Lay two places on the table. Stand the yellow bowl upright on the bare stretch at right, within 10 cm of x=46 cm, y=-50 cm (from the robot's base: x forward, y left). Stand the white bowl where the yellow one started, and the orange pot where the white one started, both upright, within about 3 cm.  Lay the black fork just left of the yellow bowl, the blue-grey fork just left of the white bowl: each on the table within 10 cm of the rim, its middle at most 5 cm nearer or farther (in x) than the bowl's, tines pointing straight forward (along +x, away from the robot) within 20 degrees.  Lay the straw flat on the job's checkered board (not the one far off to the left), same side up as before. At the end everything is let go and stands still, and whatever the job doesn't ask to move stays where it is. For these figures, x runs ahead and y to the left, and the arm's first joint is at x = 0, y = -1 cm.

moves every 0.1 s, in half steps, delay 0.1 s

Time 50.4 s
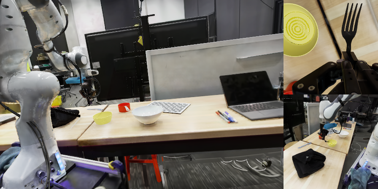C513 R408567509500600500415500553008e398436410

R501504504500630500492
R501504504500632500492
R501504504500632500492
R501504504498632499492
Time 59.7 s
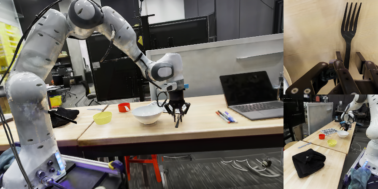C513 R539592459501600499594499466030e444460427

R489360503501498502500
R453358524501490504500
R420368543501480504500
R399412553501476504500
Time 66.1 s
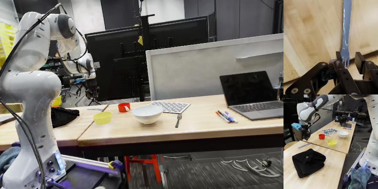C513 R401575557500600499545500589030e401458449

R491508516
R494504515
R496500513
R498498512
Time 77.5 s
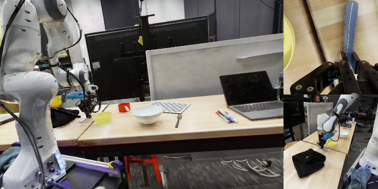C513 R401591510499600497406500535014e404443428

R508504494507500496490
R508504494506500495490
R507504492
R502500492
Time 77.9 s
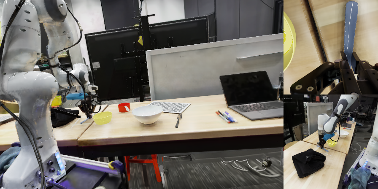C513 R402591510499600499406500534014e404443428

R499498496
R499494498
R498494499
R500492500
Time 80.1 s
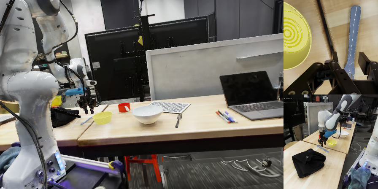C513 R405581507507600497406508534042e400439419

R534462450493502481500
R527478458494502486500
R522486467495502490500
R518490474496500493500
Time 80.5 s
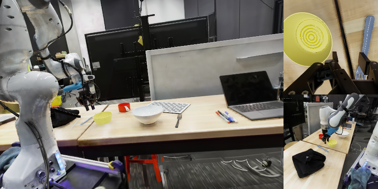C513 R410575500517598494408518534042e397436410

R517490478496500493500
R516490480496500493500
R516490482496500493500
R516490482496502493500
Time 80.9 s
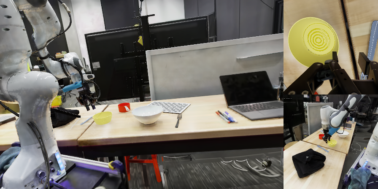C513 R412574497520598493408521533042e397436408

R512492487497502495500
R509494490
R508496494
R507498496
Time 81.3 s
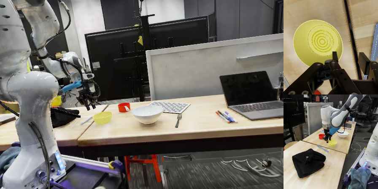C513 R413573495522597492409523534042e396435406

R505500497
R505500497
R504500499
hold
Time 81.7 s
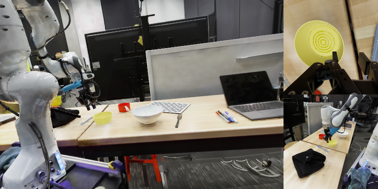C513 R414573495522597492409524534042e396435406

hold
hold
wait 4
R504522501
R509546498
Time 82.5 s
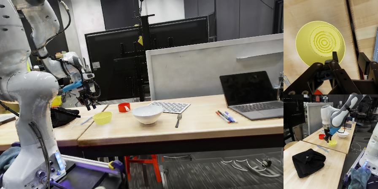C513 R414573495523597491409524534042e396435407

R512564495
R509580497
R504578499
R501570502
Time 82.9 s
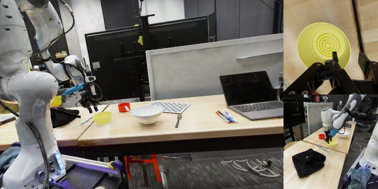C513 R417578493525596490410527533042e398436410

R496550505503500505460
R494534507505500506460
R493522510505498504462
R493516510505498504472
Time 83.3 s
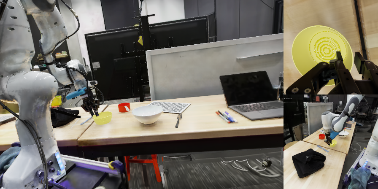C513 R418584493524596489410527533023e400437415

R493514510505498504482
R491516510505500506491
R492514506503500503495
R493514504503500503495
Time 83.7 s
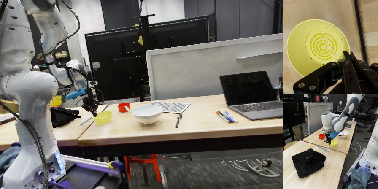C513 R418584493524597491409526533005e400438415

R493514502501500502495
R494514500
R492514498
R492514498
R492514498
R496496499
R499476498
R504440495
R508404494
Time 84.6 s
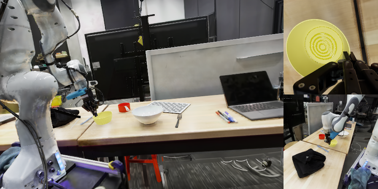C513 R418584494524597492409525534005e400437414

R511408491
R508424486
R503450482
R498472479494498500495
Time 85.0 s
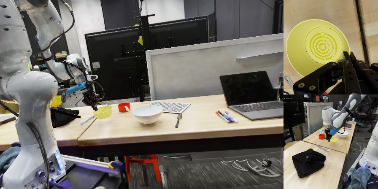C513 R420575496523597494409524535005e398436408

R494482477493498502495
R495484482
R495486488
R496490493
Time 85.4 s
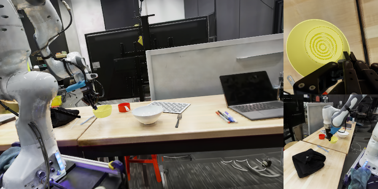C513 R420573494523597492409524534005e397435406

R497496497
hold
hold
hold
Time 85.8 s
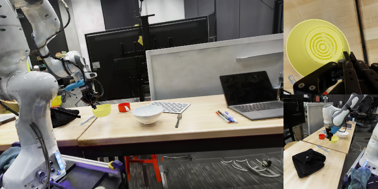C513 R419572493523597491409524533005e396435404

R501502502
R501502502
R501502502
R501502502
R501502502
R501502502
R521476498
R542450492
R569444485
R588444478
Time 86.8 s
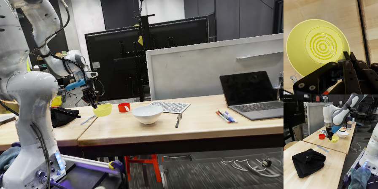C513 R422570492522597491409524534005e396435403

R593454474
R567470478
R566480476
R570486475
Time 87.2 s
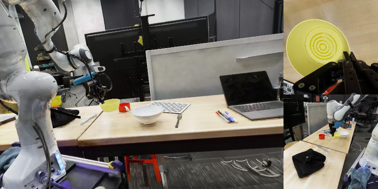C513 R434564490522597492409524534005e396434398

R586488471
R570490477
R575490479
R581492480501496496495
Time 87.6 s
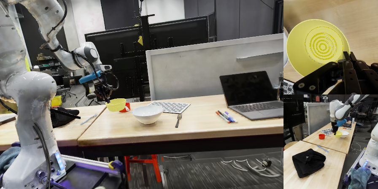C513 R444563485520597490409523535005e397434397

R594492480502496494495
R576492489504496495495
R582494491504496495495
R586496492504496495495
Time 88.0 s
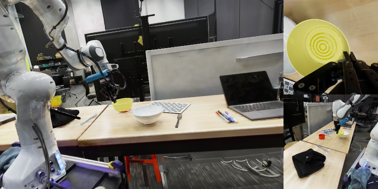C513 R454562481520597490409522535005e398434396

R599498490502496494495
R581502495502496494495
R585504496502496494495
R590506498502496494495
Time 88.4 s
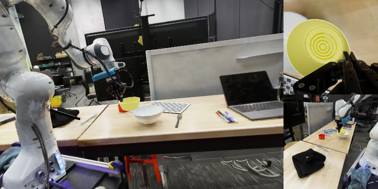C513 R465561477520597490409523535005e400434396

R602506493502496494495
R587506497501496496495
R589508495501496496495
R593508496501496496495
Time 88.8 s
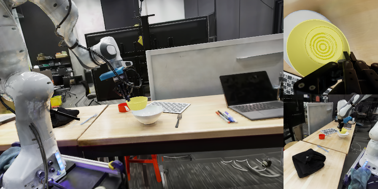C513 R475561474521597491409522535005e403435398

R604508494502496494495
R584508498502496494495
R589508495
R593508495
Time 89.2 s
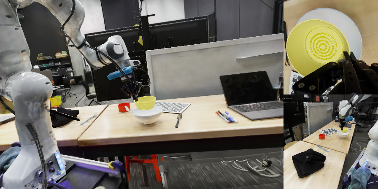C513 R486561471521597491409523535005e406435400

R605506492
R587508497
R589508497
R590510498
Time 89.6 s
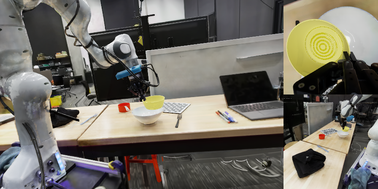C513 R498561468522597491409524534005e410436403

R604508494
R586510499
R591510496
R593510495
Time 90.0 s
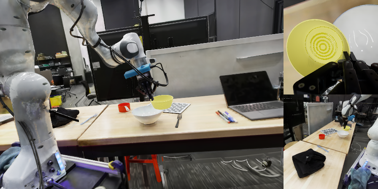C513 R508561465522597491409523534005e415438406

R605510492
R589510497
R591514496
R597518496
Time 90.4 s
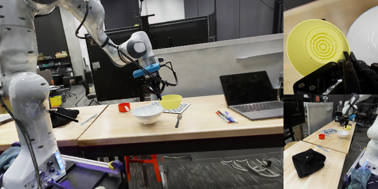C513 R519561462521597491409523534005e420440409

R607518490
R592518494
R592526492
R595536495
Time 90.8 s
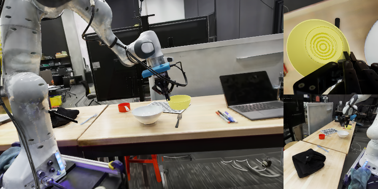C513 R530562459521597491409523534005e425442412

R605542492
R587536495
R582552497
R575564500
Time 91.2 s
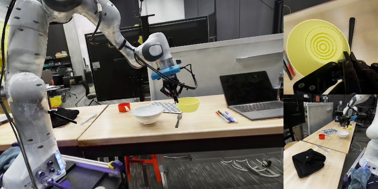C513 R540566456521597491409523534005e432447416

R573572501
R565564501
R553562505
R541556510
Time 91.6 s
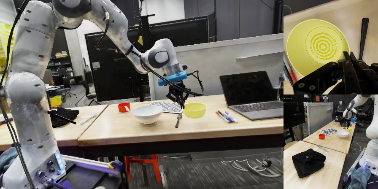C513 R546574454521597491409523534005e438452419

R531550514
R526544512
R524538511
R524534511
